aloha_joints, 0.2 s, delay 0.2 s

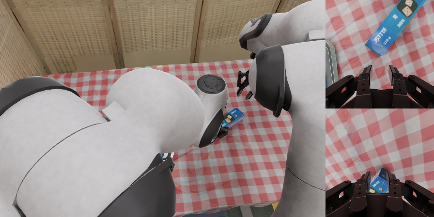R joints 4 34 -25 -103 30 116 -59, 576 -390 103, -15 29 -95, -41 -89 -20, 31. L joints -61 21 12 -127 -16 157 -57, 396 -192 106, 9 -16 -98, -40 -91 11, 31. Camera 13 18 837, 58 -7 -81, -11 -99 1
[-1.063, 0.364, 0.216, -2.217, -0.283, 2.735, -0.997, 0.36, 0.071, 0.596, -0.438, -1.791, 0.527, 2.028, -1.022, 0.36]

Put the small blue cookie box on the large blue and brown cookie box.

[-1.046, 0.411, 0.193, -2.206, -0.316, 2.764, -0.978, 0.37, 0.063, 0.629, -0.422, -1.793, 0.541, 2.059, -1.042, 0.37]
